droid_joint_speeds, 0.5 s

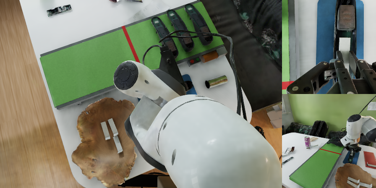R joints 21 21 -5 -133 -44 150 -56, 507 90 67, 15 -37 -92, -93 -37 0, 18. Camera 298 178 854, 24 0 -97, 5 -100 1

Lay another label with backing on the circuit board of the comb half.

[-0.01, 0.07, -0.02, 0.02, -0.01, 0.06, 0.02, 1.00]
